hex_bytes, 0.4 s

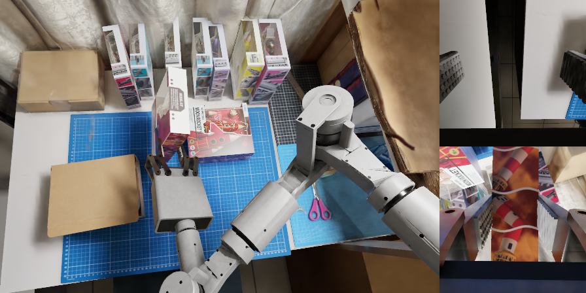R -39 580 175, -21 48 85, -95 -30 -6, 37. L -489 617 84, 1 100 -1, 99 -1 13, 81. Camera 775, 12 95 29, 99 -13 0

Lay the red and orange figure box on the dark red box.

71E5407EF5F38A1DB9972800800800800800800000
